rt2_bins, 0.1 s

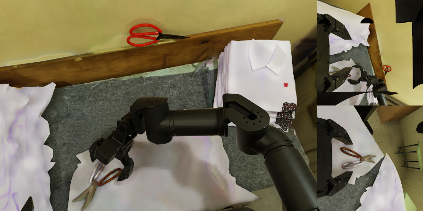R 290 232 22, -45 46 -77, 72 69 -1, 107. L 268 436 251, 75 -34 -57, -42 -91 0, 108. Camera 173 67 1015, 31 -6 -95, -20 -98 0

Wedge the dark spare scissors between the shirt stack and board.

0 128 128 126 128 128 128 3 128 128 128 128 128 128 0
